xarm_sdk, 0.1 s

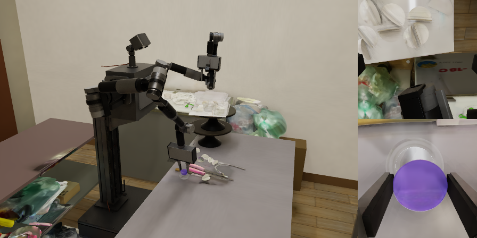R 392 -174 55, 4 20 -98, 99 -14 1, 40. L 354 432 441, -4 1 -100, -100 2 4, 82. Camera 910 -1675 941, -32 88 -34, 94 34 0
right.set_servo_cartesian([392.0, -174.4, 54.6, 179.6, -11.9, 82.2])
right.set_gripper_position(414)
left.set_servo_cartesian([353.8, 431.7, 441.1, 177.9, 0.7, -91.0])
left.set_gripper_position(849)

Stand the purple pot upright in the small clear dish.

right.set_servo_cartesian([390.9, -166.4, 43.7, 179.8, -11.8, 82.2])
right.set_gripper_position(379)
left.set_servo_cartesian([353.8, 431.7, 441.0, 177.9, 0.7, -91.0])
